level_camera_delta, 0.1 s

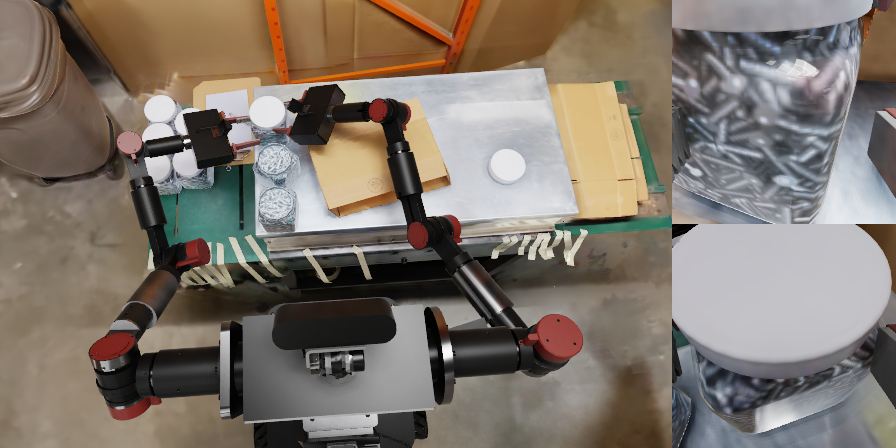R -137 1028 602, -78 57 28, 33 -1 94, 70. L -227 1071 588, 91 25 33, 35 0 -94, 66. Camera 1303, 0 96 30, 100 0 0

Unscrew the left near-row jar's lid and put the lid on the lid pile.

R508488496501505500500 L500500500500500500499
